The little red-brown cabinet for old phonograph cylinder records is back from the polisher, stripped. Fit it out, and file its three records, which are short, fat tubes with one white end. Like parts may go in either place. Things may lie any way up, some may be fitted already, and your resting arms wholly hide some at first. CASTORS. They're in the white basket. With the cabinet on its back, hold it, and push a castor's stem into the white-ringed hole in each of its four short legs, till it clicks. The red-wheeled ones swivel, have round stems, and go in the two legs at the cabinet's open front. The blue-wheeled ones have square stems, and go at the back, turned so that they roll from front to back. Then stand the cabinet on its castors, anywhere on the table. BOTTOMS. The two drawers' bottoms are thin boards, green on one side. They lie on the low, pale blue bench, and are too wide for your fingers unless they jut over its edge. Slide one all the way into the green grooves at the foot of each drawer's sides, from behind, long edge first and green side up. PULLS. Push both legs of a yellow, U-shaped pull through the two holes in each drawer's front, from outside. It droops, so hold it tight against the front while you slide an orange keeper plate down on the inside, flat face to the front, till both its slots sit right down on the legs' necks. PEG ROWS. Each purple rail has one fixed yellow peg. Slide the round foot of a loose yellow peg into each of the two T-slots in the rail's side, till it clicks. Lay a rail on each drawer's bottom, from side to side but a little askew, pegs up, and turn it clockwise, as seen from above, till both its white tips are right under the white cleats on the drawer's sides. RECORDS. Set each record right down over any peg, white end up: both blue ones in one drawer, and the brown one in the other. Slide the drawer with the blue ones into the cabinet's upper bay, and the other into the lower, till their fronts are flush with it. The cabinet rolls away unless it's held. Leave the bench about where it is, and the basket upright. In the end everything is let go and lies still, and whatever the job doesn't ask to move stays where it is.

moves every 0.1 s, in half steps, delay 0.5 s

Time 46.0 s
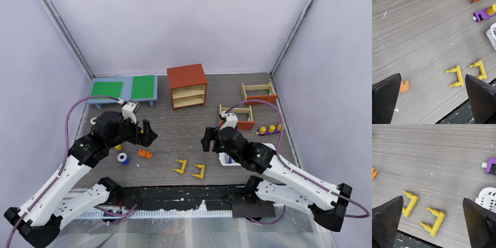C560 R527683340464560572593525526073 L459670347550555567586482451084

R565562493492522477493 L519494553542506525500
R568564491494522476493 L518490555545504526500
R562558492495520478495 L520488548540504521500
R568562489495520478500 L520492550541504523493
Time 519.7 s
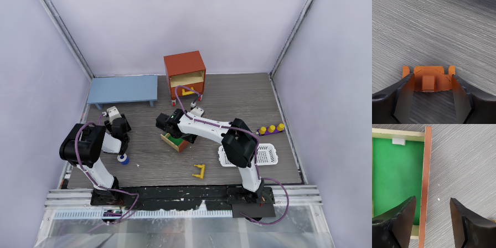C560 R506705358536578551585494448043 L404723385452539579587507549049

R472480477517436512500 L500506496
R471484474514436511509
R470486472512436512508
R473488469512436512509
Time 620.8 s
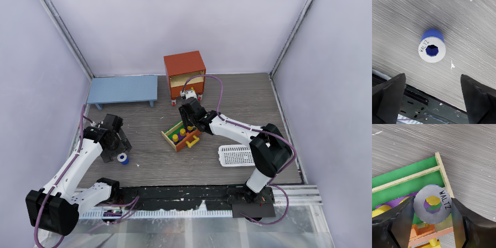C560 R503700380476569568592494539043 L419705336478595524585506552073

hold
R500500500 L496508511504498498500
R497502499501500502490 L491516519505496498500
R496506500 L490524526505496498500
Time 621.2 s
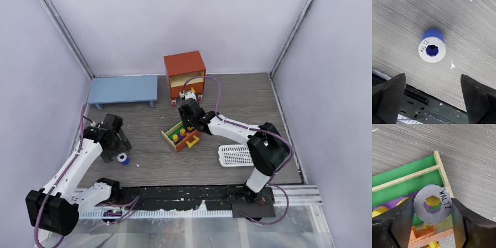C560 R503702380477570568592492538043 L419705336478595524585506552073

R496508500 L492528530508496499500
R496510500 L494534527505500498500
R496512502 L495540522
R500518500 L493538519
R502522499 L494536516502502499500
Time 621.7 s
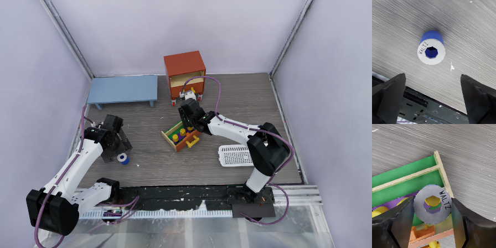C560 R503702380477569568592492538043 L419706336478594525585505553073

R501520497 L498524514
R500514500 L499520512
R500508500 L498518510
R500508500 L499518507499500498500
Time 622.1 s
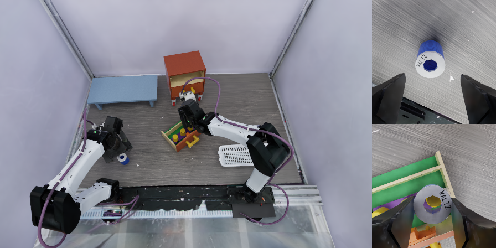C560 R503702380477569569592493539043 L418712338478594526584505555073

R500508500 L497518503
R500506500 L498518501497500497500
R500504500 L497518499
R500504500 L497516497495500498500
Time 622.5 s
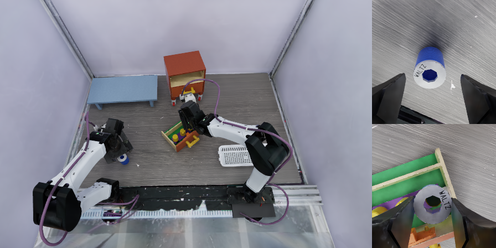C560 R503705380477569569592492539043 L417716339478594527584504554073

R500504500 L498512501
R500504500 L501508502
R500504500 L501504502
L500502500
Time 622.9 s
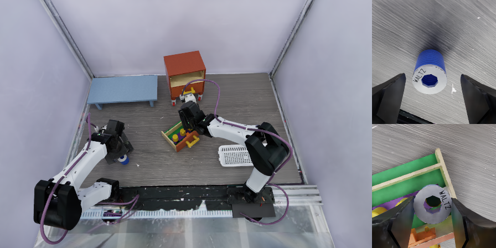C560 R503705380477569569592493539043 L417719339478594526584505554073

hold
hold
hold
L500502500499502498460
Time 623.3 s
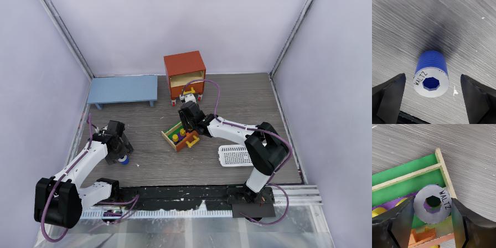C560 R503705380477569569592492539043 L417720339477594525584506555073

L501502502499502498460
L501500502500500500460
L500500500500500500460
L500500500500500500460
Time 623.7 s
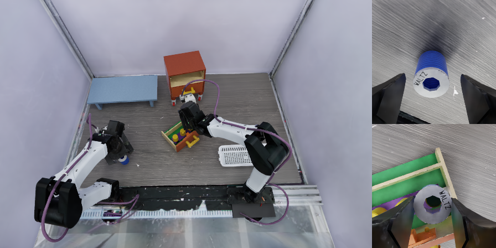C560 R503705380477569569592493538043 L417720338477594525584506555073

L500500500500500500460
R499508503
R495516504503500501490
R494524505
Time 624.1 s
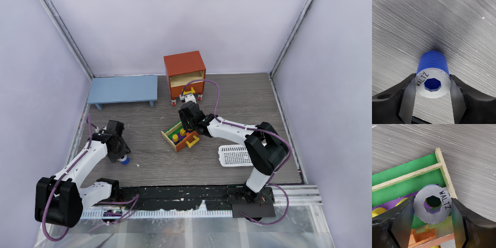C560 R503705380477569569592493538043 L417720339478595524584505554043

R495526504503500503490
R495520504
R495512504
R495508504503498503490
R496510502
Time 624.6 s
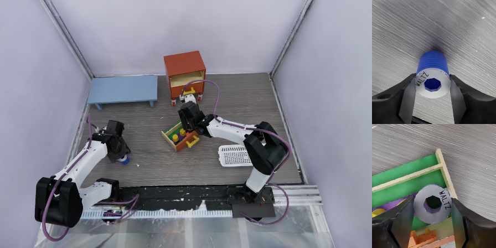C560 R503706380477569569592493538043 L417720339478595524584505554043

R499516498500498500490
R499514498
R500508500
hold
